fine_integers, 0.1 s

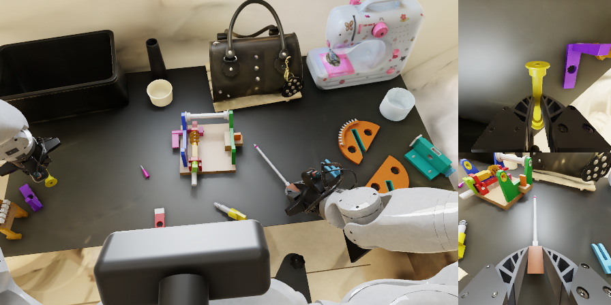R 362 -222 35, 61 34 -71, 50 -87 1, 24. L 474 436 45, 21 15 -97, -56 83 0, 14. Camera 0 -27 856, 51 -4 -86, -7 -100 0
36199,-22189,3496,-26530,-7092,-10893,2384,47402,43596,4481,-8441,27625,1138,1366

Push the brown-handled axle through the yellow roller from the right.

36012,-21999,4258,-26468,-7099,-10866,0,47394,43596,4472,-8435,27633,1144,0
